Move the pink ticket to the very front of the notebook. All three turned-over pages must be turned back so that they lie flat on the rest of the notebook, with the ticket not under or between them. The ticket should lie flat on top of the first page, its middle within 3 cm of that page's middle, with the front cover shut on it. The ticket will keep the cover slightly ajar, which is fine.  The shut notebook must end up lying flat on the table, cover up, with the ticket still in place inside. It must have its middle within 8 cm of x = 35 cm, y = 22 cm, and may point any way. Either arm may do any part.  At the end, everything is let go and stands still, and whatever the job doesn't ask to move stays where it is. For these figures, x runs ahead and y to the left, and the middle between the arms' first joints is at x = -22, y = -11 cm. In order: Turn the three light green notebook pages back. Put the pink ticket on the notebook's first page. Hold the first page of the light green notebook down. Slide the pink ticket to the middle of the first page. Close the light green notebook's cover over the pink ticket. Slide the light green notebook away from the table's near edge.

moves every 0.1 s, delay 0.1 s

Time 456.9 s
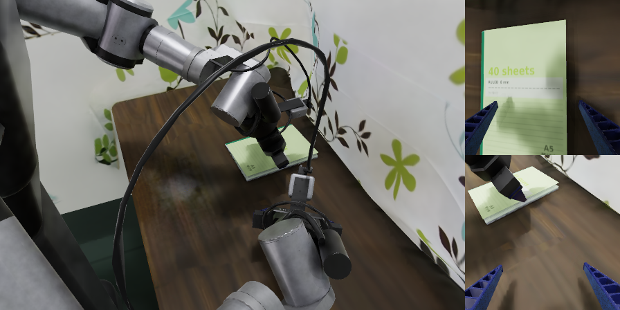C546 R534661363516557580598500480103e476594267 L528667415536587534539518410103e447584415

hold
Le501497504
Le501497505
L501498503
hold
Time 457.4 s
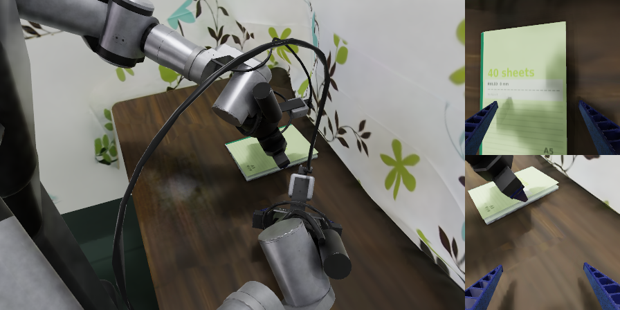C546 R534661363516557580598500480103e476594267 L528667415536587533539518410103e448583415

hold
hold
hold
hold
hold
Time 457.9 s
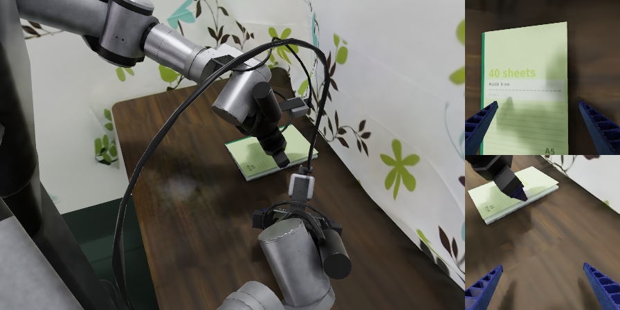C546 R534661363516557580598500480103e476594267 L528667415536587533539518410103e448583415

L500507500
L500514501
L498515502
L497512504
L497508506
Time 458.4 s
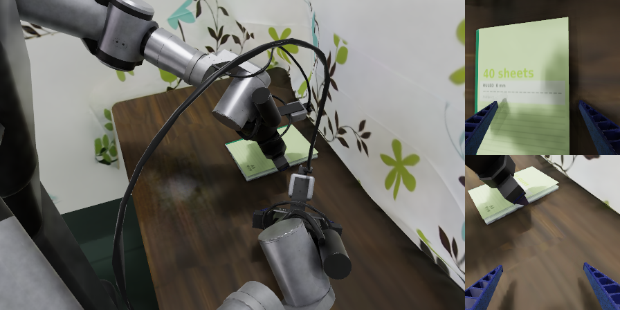C546 R534661363516557580598500480103e476594267 L528671416537587533540518410103e447584414

L496505508
L495502513
L494501516
L491501524
L488502532
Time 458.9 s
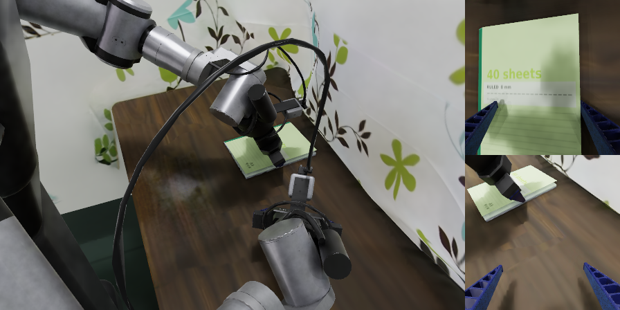C546 R534661363516557580598500480103e476594267 L526672422537587533540518410104e445585418

L491502522
L492501520
L491500526
L492501525
L492501521
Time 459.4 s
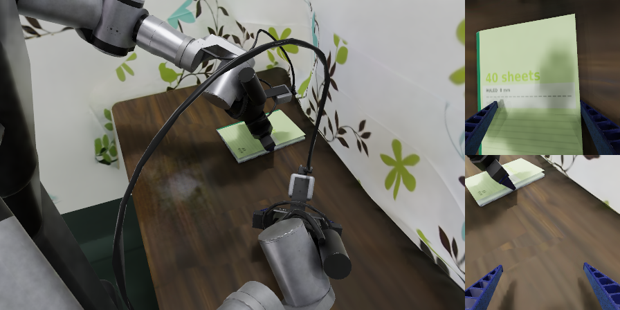C546 R534661363516557580598500480103e476594267 L521672436536587534540518410104e440585429

L491500525
L492500524
L493501521
L491501526
L491501524
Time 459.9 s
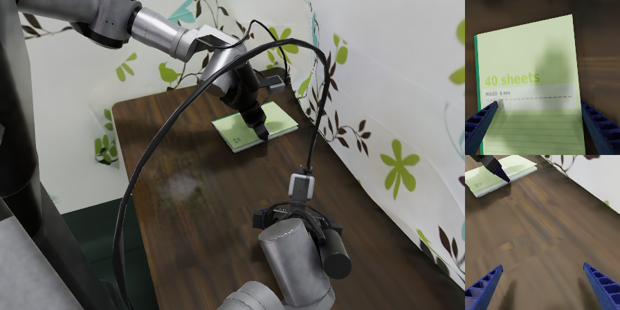C546 R534661363516557580598500480103e476594267 L518672447537587533539518410104e436584436

L492501521
L493500522
L492500525
L494501518
L494501516
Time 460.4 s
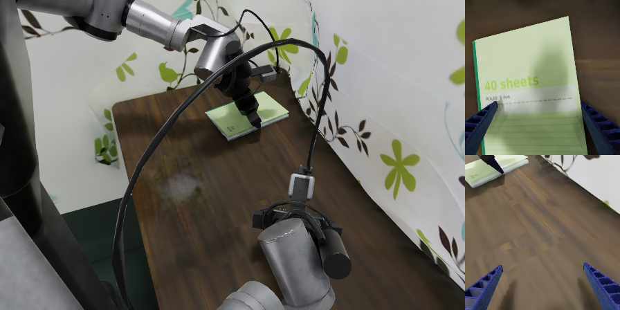C546 R534661363516557580598500480103e476594267 L514672459537587533539518410104e431583442

L494500516
L495500513
L496501510
L497501509
L498501507
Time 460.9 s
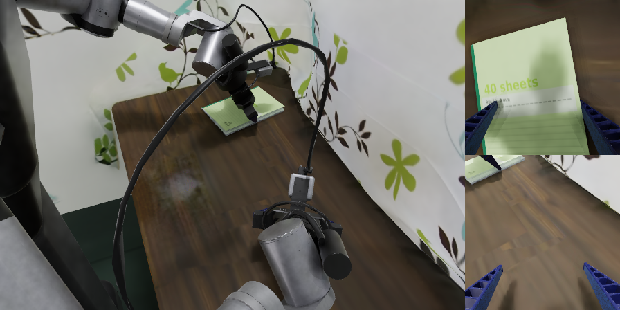C546 R534661363516557580598500480103e476594267 L512672465537587533539518410104e429582444

L497500507
L497500507
L497500507
L498501505
L498501503
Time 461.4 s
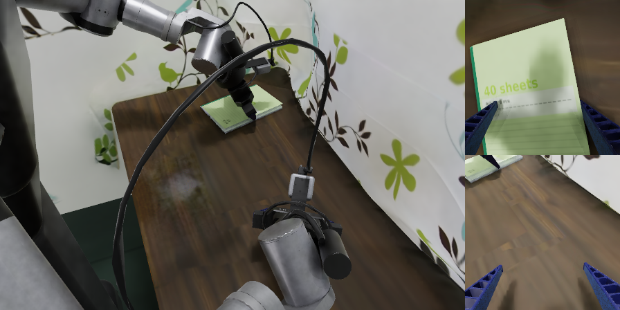C546 R534661363516557580598500480103e476594267 L511672468537587533539518410104e429582445

hold
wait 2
L499492489
L499485477
L495475477
L489468485
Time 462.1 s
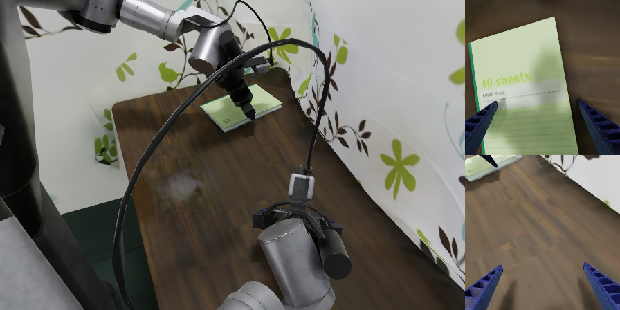C546 R534661363516557580598500480103e476594267 L510668463536587533540518410104e427580447

L486466491
L486467487
L492481491
L498494496
L500500499
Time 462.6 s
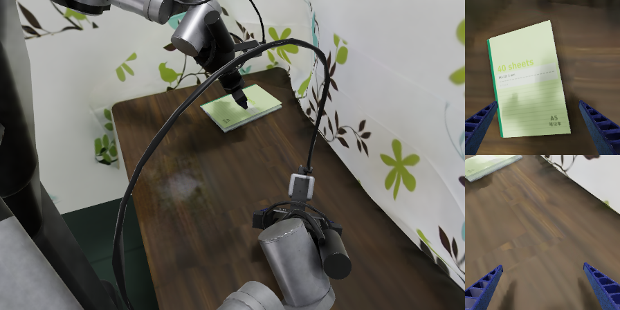C546 R534661363516557580598500480103e476594267 L504655459537587533539518410104e421574454

hold
hold
hold
hold
hold
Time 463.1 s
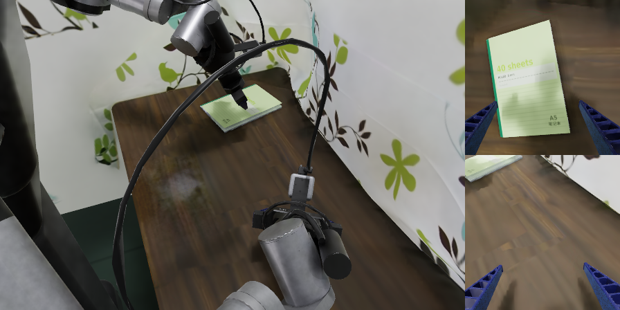C546 R534661363516557580598500480103e476594267 L504655458537587533539518410104e421574454

hold
hold
hold
hold
hold
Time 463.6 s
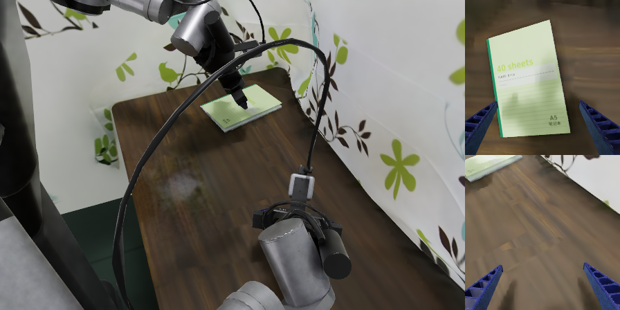C546 R534661363516557580598500480103e476594267 L504655459537587533539518410104e421574454

hold
hold
hold
hold
hold
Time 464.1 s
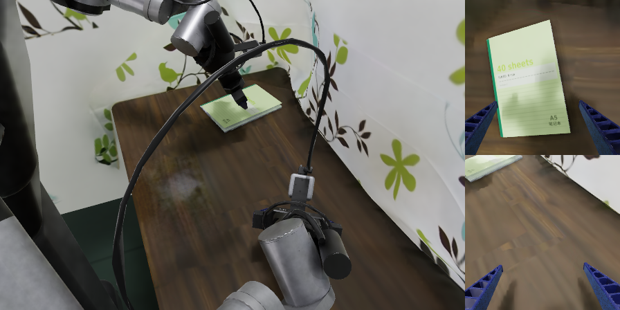C546 R534661363516557580598500480103e476594267 L504655459537587533539518410104e421574454

done
